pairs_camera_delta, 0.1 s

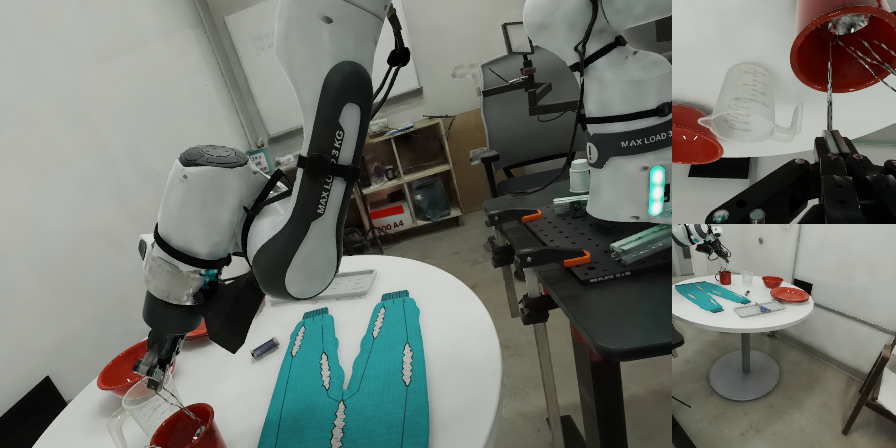R -250 219 545, -34 87 35, -8 35 -93, 1. Camera 439, -30 -90 -30

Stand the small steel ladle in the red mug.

position x=-2 y=+7 z=+9 rotation rx=-0.3 ry=+1.2 rz=+0.5 grip=-1
